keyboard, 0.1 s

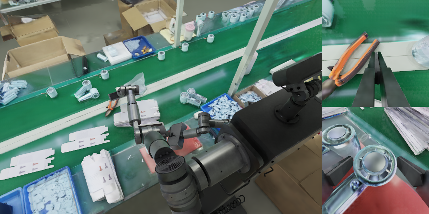R 7 1083 560, -72 67 19, 25 0 97, 72. L -292 1080 898, -25 81 53, 90 0 43, 0. Camera 1137, 0 80 60, 100 0 0

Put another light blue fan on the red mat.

R> x1
